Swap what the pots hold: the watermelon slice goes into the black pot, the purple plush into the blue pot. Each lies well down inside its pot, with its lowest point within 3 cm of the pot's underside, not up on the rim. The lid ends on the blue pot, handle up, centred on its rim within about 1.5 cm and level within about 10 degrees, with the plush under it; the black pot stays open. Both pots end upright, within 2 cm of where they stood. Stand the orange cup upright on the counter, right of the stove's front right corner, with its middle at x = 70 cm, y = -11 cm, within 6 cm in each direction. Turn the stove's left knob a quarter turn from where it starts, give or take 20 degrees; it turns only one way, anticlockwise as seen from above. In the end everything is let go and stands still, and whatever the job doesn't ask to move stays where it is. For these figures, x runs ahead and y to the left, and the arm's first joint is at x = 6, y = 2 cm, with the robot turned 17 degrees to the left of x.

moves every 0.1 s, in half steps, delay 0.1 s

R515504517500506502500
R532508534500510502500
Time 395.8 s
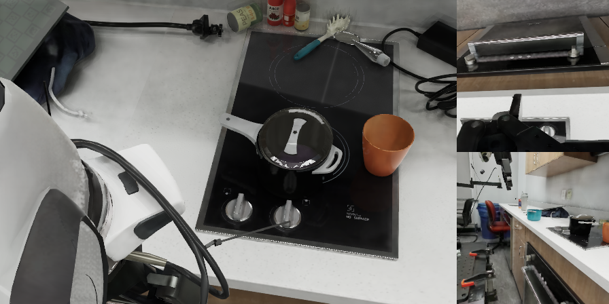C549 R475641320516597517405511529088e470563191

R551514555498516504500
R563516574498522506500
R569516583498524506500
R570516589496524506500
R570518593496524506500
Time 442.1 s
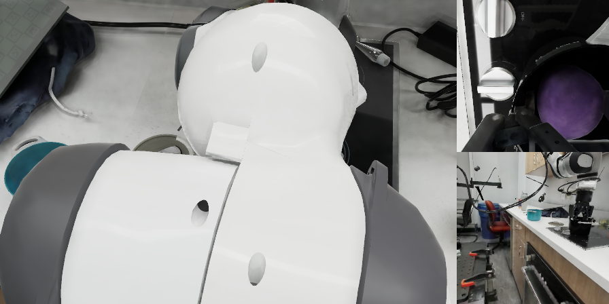C549 R520679396499600498515502599063e497567289

R513514515504498496460
R513514515504498496460
R513514515504498496460
R511512513502498496460
R509512511500498498460
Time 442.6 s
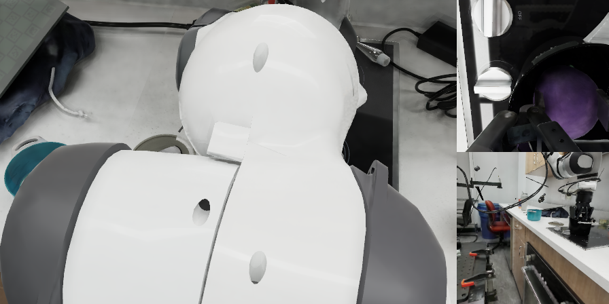C549 R520680397499600500516500599050e497567289

R507510509
R507510509
R506508506
R506508506
R504508504
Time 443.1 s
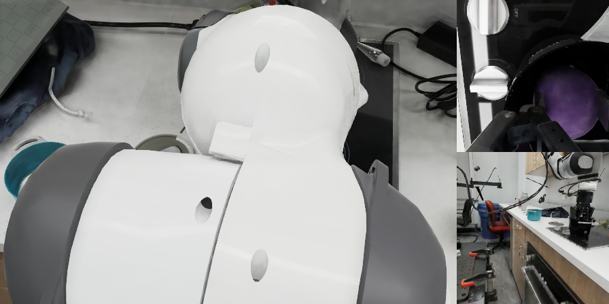C549 R521680398500600500515500599050e497568289

R504508504
R504508504
R504508504
R504508504
R504508504
R504508504
R504508504
R498490502
R492472497
R488454497
R484434497
R480418495
R479406491
R481400487
R485398485
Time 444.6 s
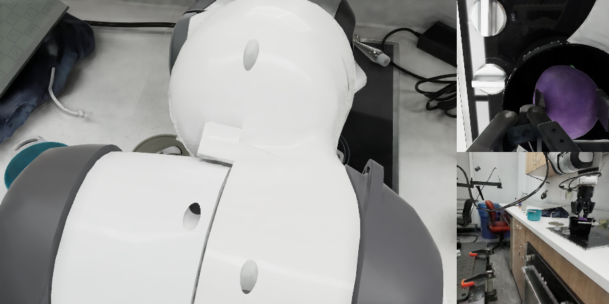C549 R520671399500600501514499599050e496566287

R485384485
R483372483496500500490
R456390471496490502490
R428412459496482502490
R415440452496478502490
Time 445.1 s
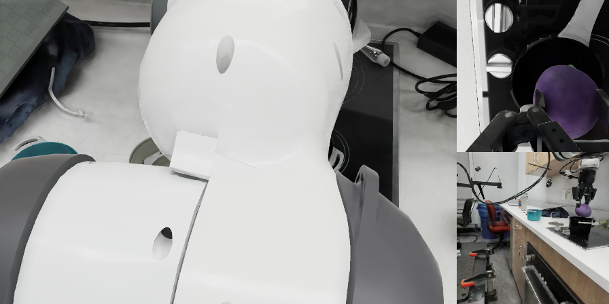C549 R517654399501600502511498599050e494562282

R403462444496474502490
R402474433496472502490
R402478430496470502490
R404478430498468502490
R404478432500468502490
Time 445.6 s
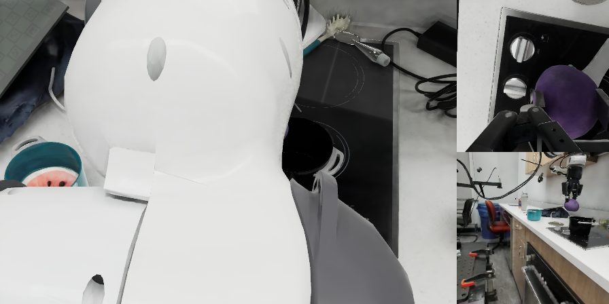C549 R500652393501600500495500600050e489557276

R404480434500468500490
R402482433500468500490
R402484433502468502490
R406486436502470502490
R410496436502470502490
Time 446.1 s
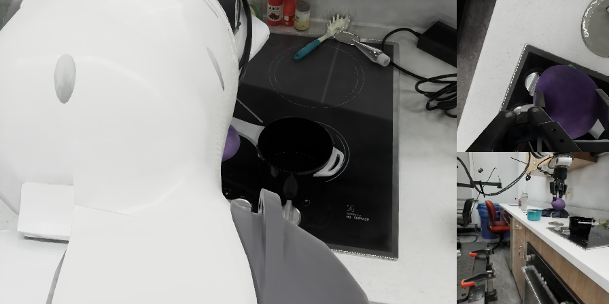C549 R483651385501600499475501597050e484554270

R410508438502472502490
R422512443502476502490
R445534454502484502490
R470554466502490504490
R488556475500494504490
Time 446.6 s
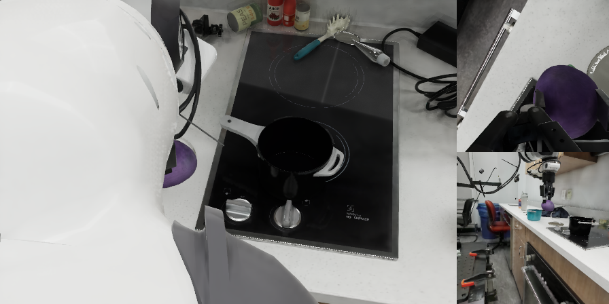C549 R471658379502600500463500593050e482552266

R495566482
R495568488
R497556492
R498550494
R500540496
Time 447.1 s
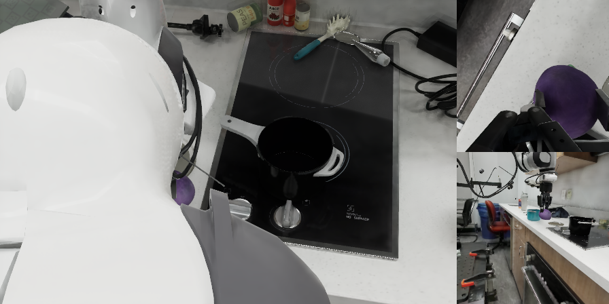C549 R470671377500600499462501592049e482554269

R500534496
R502524496
R502518496
R502514496
R502512496
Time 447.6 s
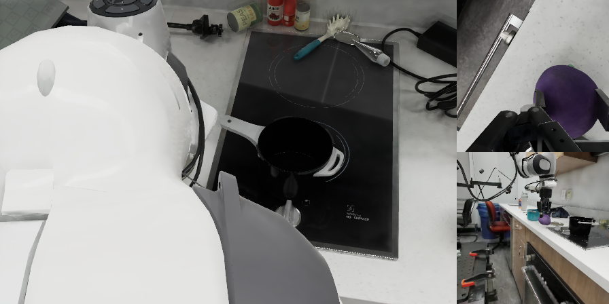C549 R470678377499600499461500592049e483555273

R500512496
R500508496
R500508496
R502508496
R502504496
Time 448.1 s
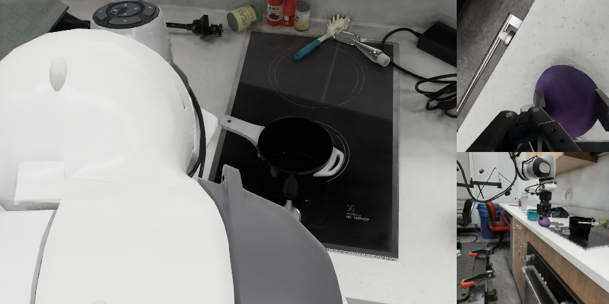C549 R470681377499600499461500592049e483556274

R502500494
R500498494
R500498494
R500498494
R500498494
R500498494
R500498494
R500498494
R500496494
R500496494
R500496496
R500496496
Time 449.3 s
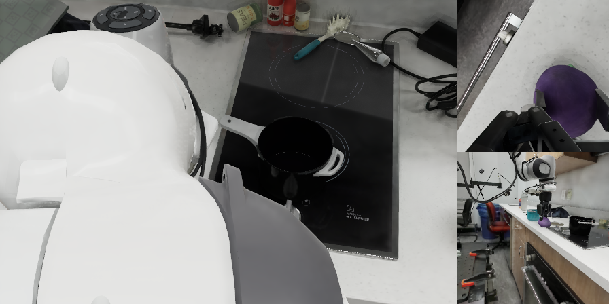C549 R470681377500600500461500592049e483556274

R500496496
hold
hold
hold
hold
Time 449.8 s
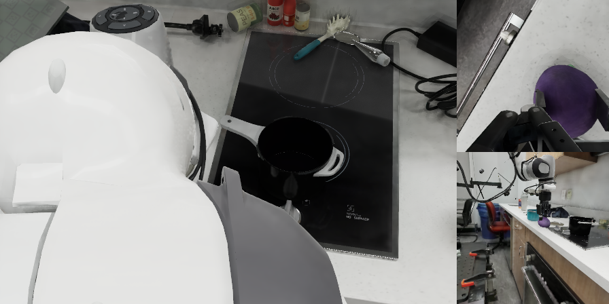C549 R470681376500600500461500592049e483556274

hold
R498498502500500500527
R498500502500500500527
R498500502500500500527
R500500502500500500520
R500500502500500500511
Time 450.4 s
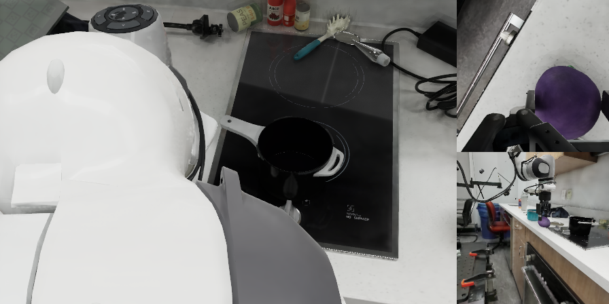C549 R470681376500600500461500592074e483556274

hold
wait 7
R500478502
R500454502
R498420502
R496392500
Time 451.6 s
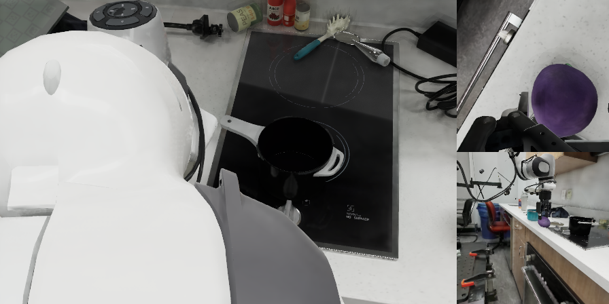C549 R470677377500600501461500592076e482555272

R468400504500500502470
R437420510502500504470
R425448511500500504473
R411474514500500506483
R407488520498500506492
